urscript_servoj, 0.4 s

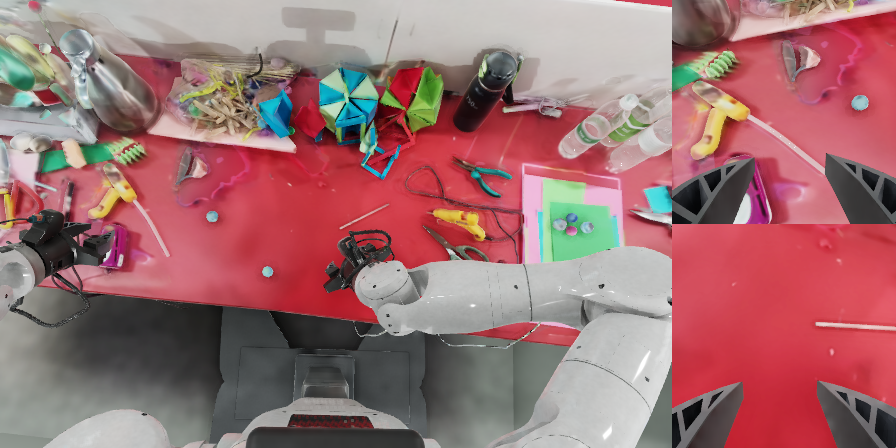R joints -17 -47 -27 -125 105 14 -54, 313 -30 102, 41 28 -87, 56 -83 0, 48. L joints 47 21 -11 -111 -80 16 -13, 336 460 193, 55 -15 -82, -27 -96 -1, 58. Camera 154 10 967, 27 -2 -96, 3 -100 3
servoj([-0.2908, -0.8148, -0.4772, -2.1784, 1.8305, 0.2517, -0.9414]) # right
rq_move(119) # right
servoj([0.8173, 0.3692, -0.1935, -1.9330, -1.4020, 0.2834, -0.2336]) # left
rq_move(91) # left

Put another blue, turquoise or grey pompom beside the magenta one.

servoj([-0.3218, -1.1580, -0.4834, -1.9582, 1.7478, 0.3780, -0.7735]) # right
rq_move(115) # right
rq_move(90) # left
